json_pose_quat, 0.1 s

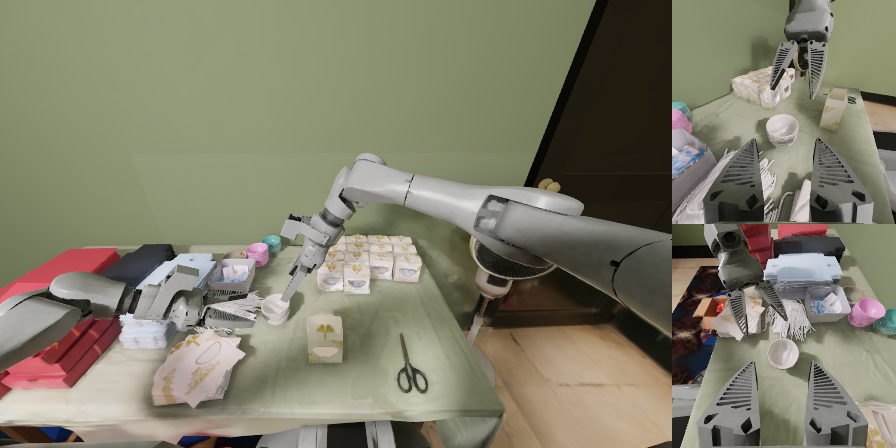R 377 158 143, 0 51 -86, 100 -1 0, 95. L 333 274 95, 39 -76 -52, -89 -46 1, 102. Base. Camera -126 24 599, 89 0 -46, 0 -100 0
{"right": {"position": [0.377, 0.158, 0.143], "rotation": [0.184, -0.685, -0.679, -0.186], "gripper": 0.095}, "left": {"position": [0.333, 0.274, 0.095], "rotation": [0.258, 0.748, -0.449, 0.415], "gripper": 0.102}, "base": [0.000, 0.000, 0.000]}

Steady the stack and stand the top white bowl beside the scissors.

{"right": {"position": [0.377, 0.167, 0.130], "rotation": [0.186, -0.685, -0.680, -0.185]}, "left": {"position": [0.339, 0.272, 0.082], "rotation": [0.257, 0.747, -0.449, 0.418]}}
